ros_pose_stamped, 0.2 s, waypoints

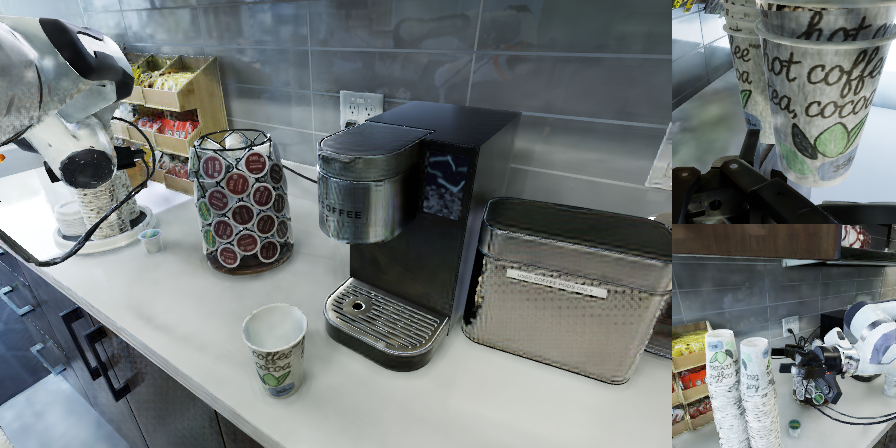R 464 337 359, 29 94 18, -95 30 1, 87. Camera 175 -558 474, 70 53 -48, 59 -80 -2
pose: {position: {x: 0.4639, y: 0.3372, z: 0.3585}, orientation: {x: -0.376, y: 0.517, z: 0.459, w: 0.617}}
gripper: {position: 0.0875}

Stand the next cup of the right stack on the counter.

pose: {position: {x: 0.4743, y: 0.3589, z: 0.3583}, orientation: {x: -0.379, y: 0.521, z: 0.453, w: 0.616}}
gripper: {position: 0.0878}
